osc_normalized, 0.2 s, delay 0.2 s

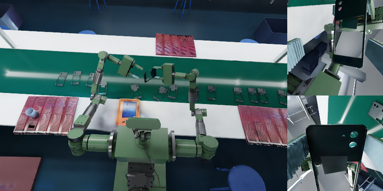R 569 -74 295, 40 83 -40, -54 -13 -83, 74. L 538 54 314, -31 -91 -29, 26 -37 89, 85. Camera -193 2 1247, 50 1 -87, 5 -100 2

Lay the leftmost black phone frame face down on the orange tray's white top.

[0.100, 0.040, 0.174, 0.163, -0.126, 0.073, -0.34, 0.079, -0.116, 0.169, -0.214, 0.056, -0.009, -1.00]
